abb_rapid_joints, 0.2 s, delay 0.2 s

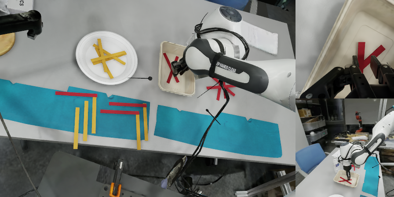R joints -41 64 45 -97 -59 132 -8, 633 -2 40, -4 0 -100, -64 76 3, 27. Camera 53 246 865, 45 -17 -88, 27 -91 31
MoveAbsJ [-40.7,64.4,44.8,-96.7,-59.4,131.7,-7.8], vmax, fine, tool0;
g_MoveTo 27.1;

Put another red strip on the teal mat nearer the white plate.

MoveAbsJ [-39.8,65.8,43.2,-96.5,-62.3,135.3,-4.9], vmax, fine, tool0;
g_MoveTo 26.4;
